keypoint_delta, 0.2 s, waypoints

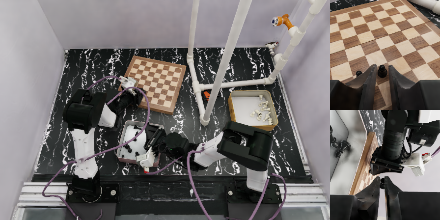R -80 854 418, -84 23 49, -20 -97 11, 8. L -112 915 641, 64 10 76, 77 1 -64, 18. Camera 969, -1 86 51, 100 1 0

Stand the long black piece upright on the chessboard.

R508487516496468510508484515 L501478500497498503503498497
